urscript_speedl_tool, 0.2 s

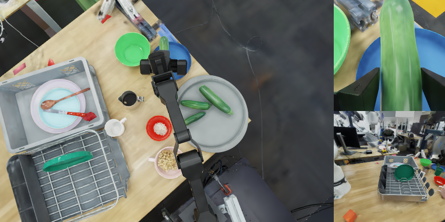R -14 969 336, 2 71 70, 100 -1 -2, 39. Camera 1054, 0 99 12, 100 0 0

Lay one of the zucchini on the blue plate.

speedl(in_tool([-0.033, -0.003, 0.043, 0.00, 0.00, 0.00]), a=5)
rq_move(153)
